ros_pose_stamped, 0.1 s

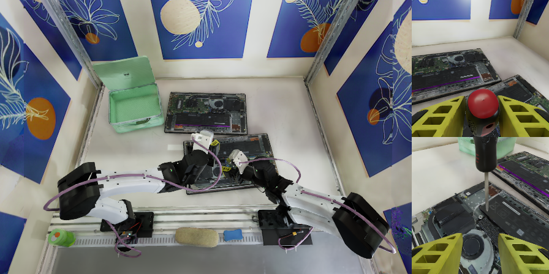R 199 -86 104, 54 75 -39, 81 -59 0, 34. L 249 -24 211, 86 -42 -29, -41 -91 10, 30. Camera -164 -9 951, 50 0 -86, -2 -100 -1
right_pose: {position: {x: 0.1989, y: -0.0858, z: 0.1042}, orientation: {x: -0.743, y: -0.378, z: -0.491, w: 0.252}}
right_gripper: {position: 0.0336}
left_pose: {position: {x: 0.2494, y: -0.0241, z: 0.2109}, orientation: {x: 0.792, y: -0.139, z: 0.571, w: 0.165}}
left_gripper: {position: 0.0299}

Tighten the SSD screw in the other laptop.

right_gripper: {position: 0.0348}
left_pose: {position: {x: 0.2526, y: -0.0126, z: 0.1876}, orientation: {x: 0.809, y: -0.139, z: 0.559, w: 0.118}}
left_gripper: {position: 0.0000}
